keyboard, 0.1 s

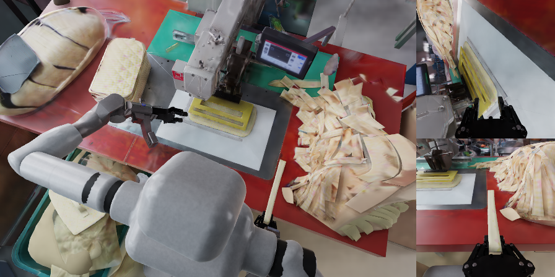R 214 1002 85, 32 43 85, 94 1 -35, 21. L -107 995 478, 84 53 11, -51 84 -17, 39. Camera 1050, 0 93 36, 100 0 0

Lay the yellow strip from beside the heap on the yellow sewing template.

R> a6 r1 w8 i1 q2 j1 x12
